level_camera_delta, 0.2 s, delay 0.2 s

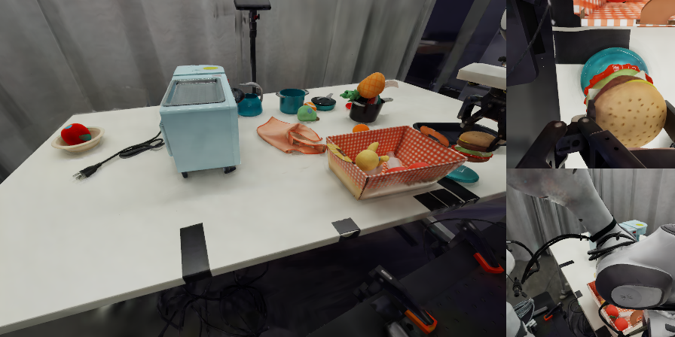R 551 276 446, 0 100 0, -24 0 97, 63. Camera 382, -1 61 79, 100 2 0

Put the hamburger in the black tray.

R523492552500500500461
